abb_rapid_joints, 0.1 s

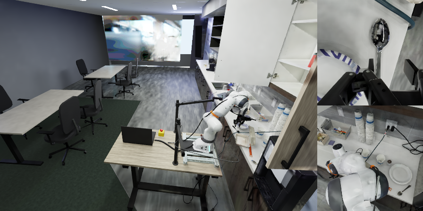R joints 20 35 24 -110 -19 140 -46, 438 431 70, -4 0 -100, -98 -19 4, 50. Camera -340 -1300 1191, -13 88 -46, 99 15 0
MoveAbsJ [20.5,34.7,24.5,-110.4,-19.1,139.7,-45.6], vmax, fine, tool0;
g_MoveTo 50.5;

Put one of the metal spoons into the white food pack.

MoveAbsJ [23.1,38.6,20.9,-111.6,-22.7,146.9,-41.7], vmax, fine, tool0;
g_MoveTo 51.3;
